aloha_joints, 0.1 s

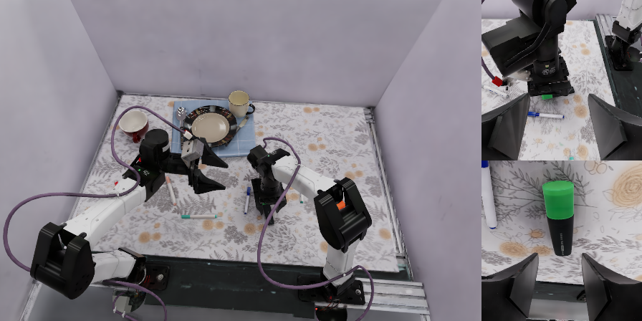R joints 37 108 77 -60 -1 25, 236 -105 45, -1 -1 -100, 21 -98 1, 47. L joints -20 73 48 12 70 10, 244 46 251, 0 -100 -8, -100 0 4, 66. Camera -132 -20 943, 53 2 -85, 7 -100 1
[-0.352, 1.276, 0.841, 0.208, 1.217, 0.173, 0.72, 0.645, 1.889, 1.349, -1.047, -0.015, 0.441, 0.52]

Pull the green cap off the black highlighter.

[-0.352, 1.276, 0.841, 0.208, 1.217, 0.173, 0.72, 0.647, 1.933, 1.275, -0.930, -0.013, 0.395, 0.52]
